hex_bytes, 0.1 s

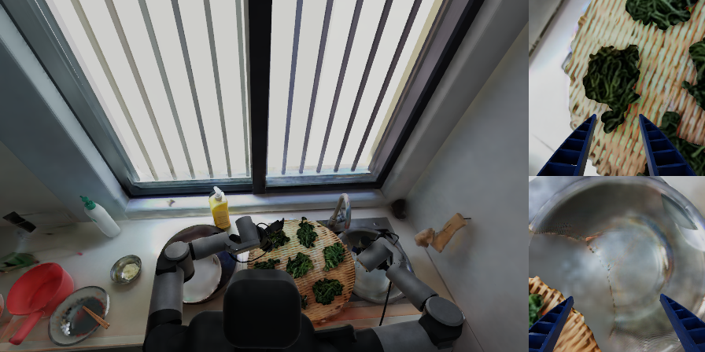R 489 1068 486, 32 88 35, 79 -4 -61, 100. L 34 1076 582, 33 87 36, 58 11 -80, 49. Camera 1367, 1 73 69, 100 -1 0

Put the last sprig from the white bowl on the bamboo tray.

80080080080080080004C7288406FF7C97EB8354C8
